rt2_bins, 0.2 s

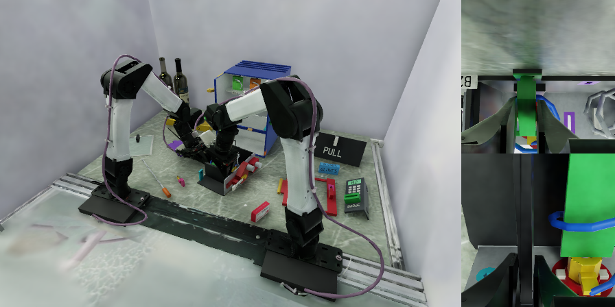R 191 -5 59, 7 25 -97, 97 -25 1, 8. L 260 96 27, -12 -52 -85, 97 -25 1, 12. Camera -447 -266 627, 77 29 -58, 35 -94 0

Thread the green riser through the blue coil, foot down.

0 128 128 128 128 128 128 255 128 128 128 128 128 128 176
